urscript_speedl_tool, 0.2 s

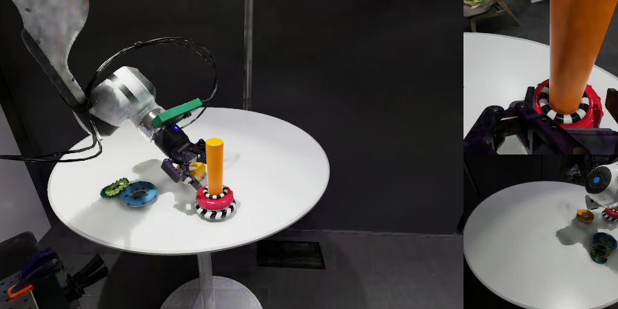R -56 396 586, 70 53 -48, -56 0 -83, 77. Camera 482, 0 49 87, 100 1 0

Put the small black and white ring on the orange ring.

speedl(in_tool([-0.022, 0.003, 0.036, 0.00, 0.00, 0.00]), a=5)
rq_move(32)
